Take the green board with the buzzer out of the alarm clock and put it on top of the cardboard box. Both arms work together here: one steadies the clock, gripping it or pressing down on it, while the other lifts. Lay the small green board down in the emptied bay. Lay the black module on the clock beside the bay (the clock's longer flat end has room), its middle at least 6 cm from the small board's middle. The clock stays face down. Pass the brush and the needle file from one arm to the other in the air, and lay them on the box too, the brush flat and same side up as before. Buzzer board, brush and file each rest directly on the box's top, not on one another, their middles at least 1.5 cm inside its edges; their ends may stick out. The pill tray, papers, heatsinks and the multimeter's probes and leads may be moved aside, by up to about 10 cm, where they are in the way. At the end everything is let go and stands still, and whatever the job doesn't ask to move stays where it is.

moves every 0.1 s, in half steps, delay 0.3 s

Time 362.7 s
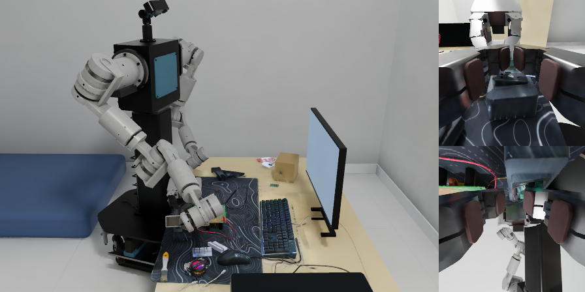C520 R467724637492548587400497493040e449638609 L458721646501506400400504499020e438667820

L502502489
L500500489
L500500489
L502500493e513502500
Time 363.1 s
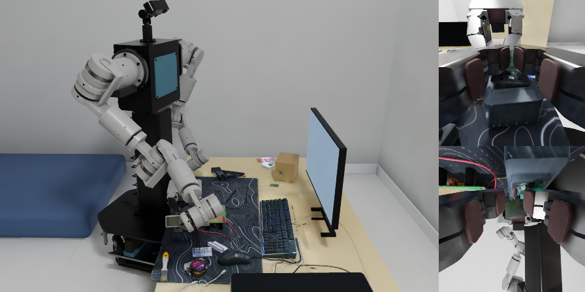C520 R467724637492548587400497493040e449638609 L459722643501506400400504499020e439667817

Le510502505
hold
hold
hold
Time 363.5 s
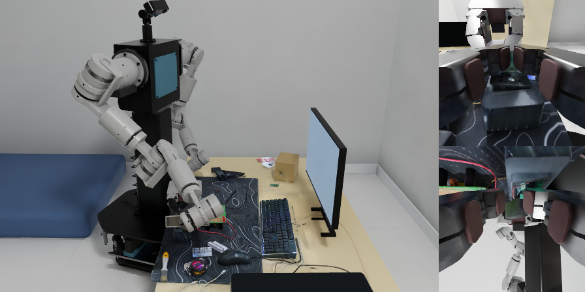C520 R467724637492548587400497493040e449638609 L459722641501506400400504499020e440668815

R500496500
R501492497
R502490493
R501488491
R503488484
R505490479496500501500
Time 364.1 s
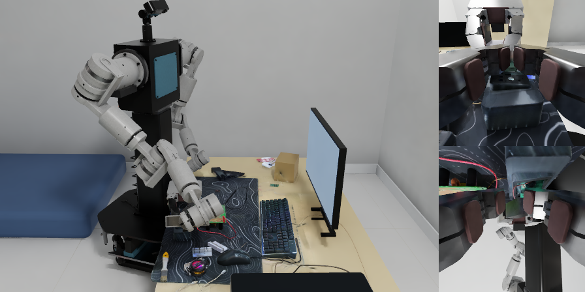C520 R467723636492549587400497493040e450638609 L459722641501506400400504499020e440668815

R510496473492500501507e515482495
R515500471491498499507
R518498473490498497507
R515500471489500498500
